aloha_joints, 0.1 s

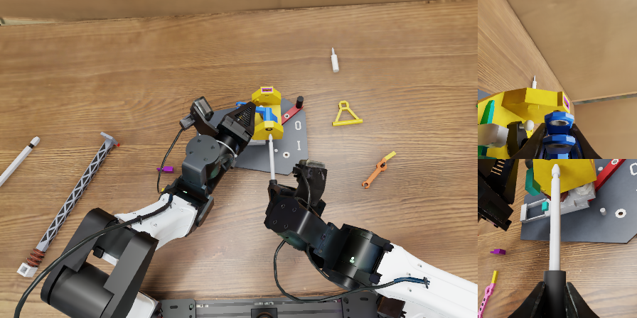R joints 58 64 35 -18 24 62, 228 -22 148, 70 34 -63, -3 -87 -49, 15. L joints -30 96 33 53 0 -73, 391 23 166, 85 -49 -17, -1 -34 94, 16. Camera 34 27 900, 33 2 -94, -4 -100 -4
[-0.515, 1.679, 0.572, 0.929, 0.002, -1.278, 0.17, 1.011, 1.113, 0.617, -0.310, 0.423, 1.088, 0.16]

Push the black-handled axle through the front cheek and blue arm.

[-0.515, 1.679, 0.572, 0.929, 0.002, -1.278, 0.00, 1.011, 1.112, 0.635, -0.310, 0.421, 1.086, 0.00]
